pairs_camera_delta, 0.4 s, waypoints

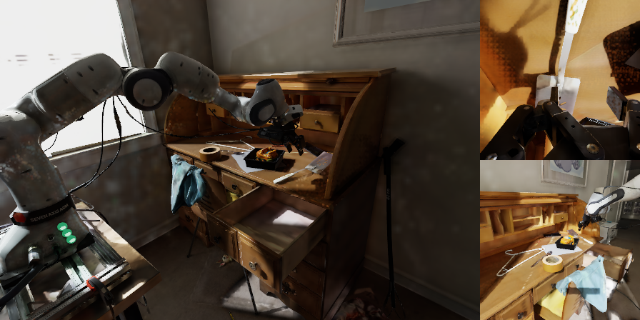R 246 -37 1029, 45 72 53, -58 -22 78, 56. Camera 666, -7 -92 -38

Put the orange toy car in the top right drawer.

position x=-57 y=-42 z=+32 rotation rx=-11.5 ry=-25.2 rz=-12.8 grip=+28
